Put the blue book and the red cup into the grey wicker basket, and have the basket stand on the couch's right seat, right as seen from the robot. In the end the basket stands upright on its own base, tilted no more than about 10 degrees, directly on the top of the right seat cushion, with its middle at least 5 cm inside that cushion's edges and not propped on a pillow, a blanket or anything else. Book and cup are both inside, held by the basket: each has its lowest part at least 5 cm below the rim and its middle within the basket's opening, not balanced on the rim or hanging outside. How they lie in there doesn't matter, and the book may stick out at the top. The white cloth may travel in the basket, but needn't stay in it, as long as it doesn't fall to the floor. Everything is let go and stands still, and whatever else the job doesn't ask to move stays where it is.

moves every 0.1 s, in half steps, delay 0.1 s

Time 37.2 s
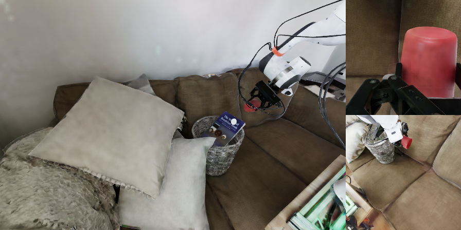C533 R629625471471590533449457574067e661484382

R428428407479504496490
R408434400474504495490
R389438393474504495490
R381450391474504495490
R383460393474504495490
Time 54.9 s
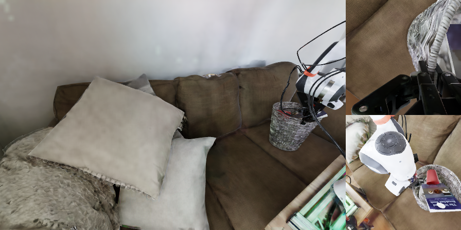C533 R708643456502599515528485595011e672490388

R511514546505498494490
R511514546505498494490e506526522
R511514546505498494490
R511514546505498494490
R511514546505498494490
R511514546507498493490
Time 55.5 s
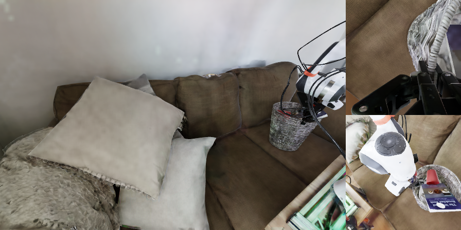C533 R708643456502599515528485595011e673490388

R513514548507498493490
R508506527507498493490
R503500508505498494490
R505500510505498494540
R506500511505498494540
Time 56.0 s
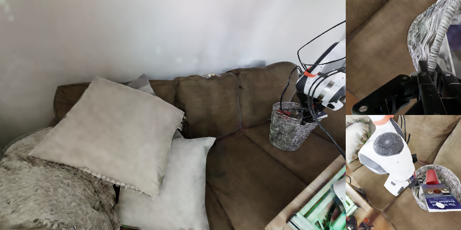C533 R708643456503599516528484595012e673490388

R506498514504498496540
R500496511503498497530
R500492508501498499520
R500490508501498499510
R500490506
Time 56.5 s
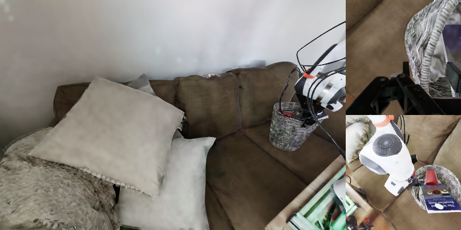C533 R708644457505598518527482594052e674491389

R500492503
R499494499
R500494497
R500496497
R500496497
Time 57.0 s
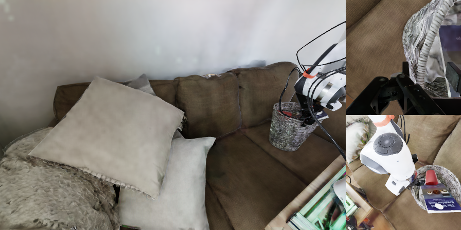C533 R708644458505598518526481595052e674490389

R500496497
R500496497
R498478493
R495462490
R492432485
R485408478
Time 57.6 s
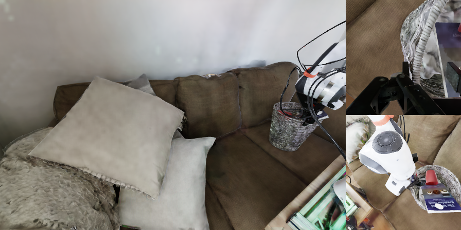C533 R710640458507598519525480595052e672488386

R481394477497502506500
R478390477497504506500
R480408478497504506500
R481426477497504506500
R482452478497504506500
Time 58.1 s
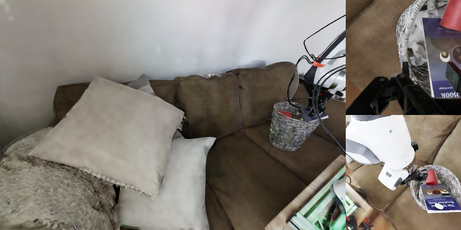C533 R710623458507598520525479595052e668479377

R485470481497504506500
R487486485496504504500
R490494488496502504500
R490500490496502504500
R490500490496502504500
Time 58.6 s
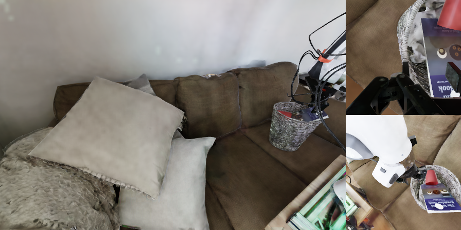C533 R709618456506598520525479595052e668475371

R490500493
R490500493
R493498496
R494498497
R497498500
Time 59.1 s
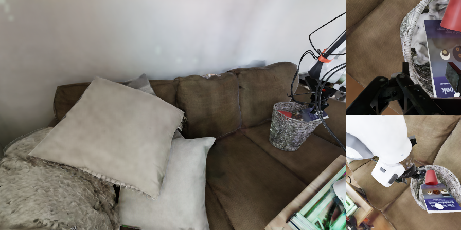C533 R708618455505598518526481595052e668475371

hold
hold
hold
hold
hold
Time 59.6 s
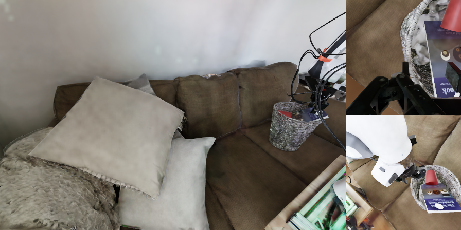C533 R708618455504598518527482595052e668475371

hold
hold
hold
hold
hold
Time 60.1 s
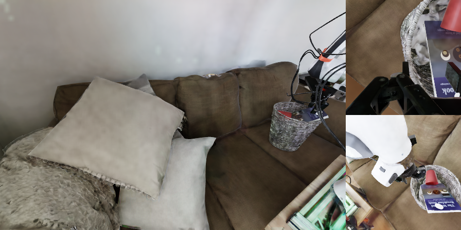C533 R708618455504598518527482595052e668475371

hold
hold
hold
hold
hold
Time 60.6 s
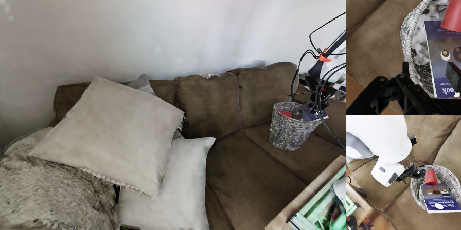C533 R708618455504598518527482595052e668475371

done
